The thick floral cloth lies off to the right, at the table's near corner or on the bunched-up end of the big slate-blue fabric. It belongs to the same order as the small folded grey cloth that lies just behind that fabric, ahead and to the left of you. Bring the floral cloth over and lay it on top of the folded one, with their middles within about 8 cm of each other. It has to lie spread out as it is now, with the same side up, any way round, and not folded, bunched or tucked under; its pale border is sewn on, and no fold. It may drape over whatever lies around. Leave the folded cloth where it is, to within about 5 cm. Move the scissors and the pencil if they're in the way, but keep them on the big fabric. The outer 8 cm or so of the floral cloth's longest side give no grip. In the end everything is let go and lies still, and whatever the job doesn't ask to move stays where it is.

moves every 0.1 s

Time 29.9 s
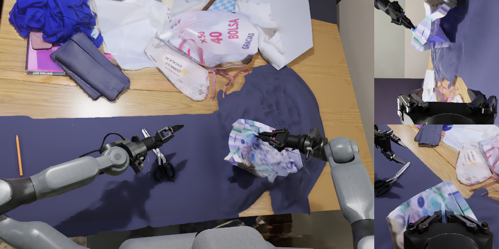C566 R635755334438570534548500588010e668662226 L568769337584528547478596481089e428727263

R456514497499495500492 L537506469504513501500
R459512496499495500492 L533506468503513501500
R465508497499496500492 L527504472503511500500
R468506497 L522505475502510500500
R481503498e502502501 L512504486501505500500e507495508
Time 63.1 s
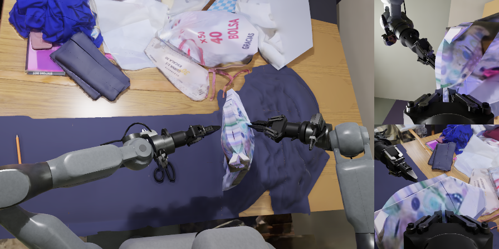C566 R614722332434569531543500590010e669664219 L589721329594503535501599489013e442690269

R500500500 L500500500500500500511
L500500500500500500507
L497493501502500498500
L495499502
L498500502
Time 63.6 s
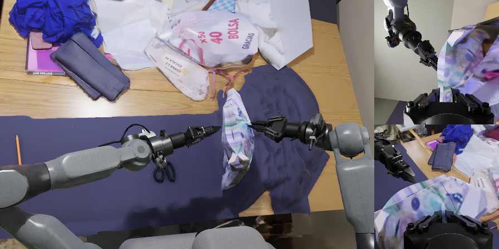C566 R614722332434569531543500590010e669664219 L589720328594502534502599489022e441691269

L498500503
L498500503
L498500503
L498500502
L499500502
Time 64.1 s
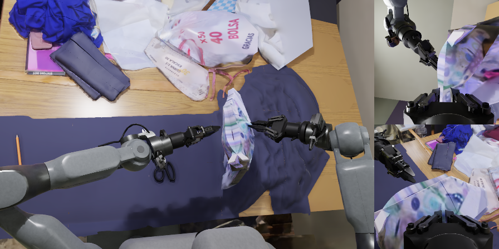C566 R614722332434569531543500590010e669663218 L588720328594502534502599489022e440692269

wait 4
R500497500 L498499500501499495507
R500494500 L497497500502499491507
R500489500 L496500498501499488513
R501485500 L495498498502499486509
R501481500 L495499497502499483516
